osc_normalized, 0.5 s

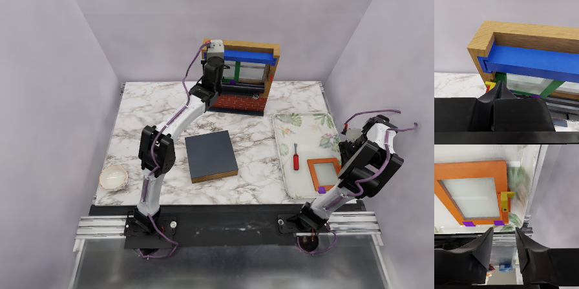R 205 -510 84, 1 -2 -100, 1 -100 2, 37. L 578 51 303, 99 4 -10, 4 -100 1, 0. Camera -167 47 949, 50 -1 -87, -2 -100 0

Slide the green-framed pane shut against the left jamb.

[0.000, 0.000, 0.000, 0.000, 0.000, 0.000, 0.15, 0.002, 0.042, -0.003, 0.000, 0.000, 0.000, 1.00]
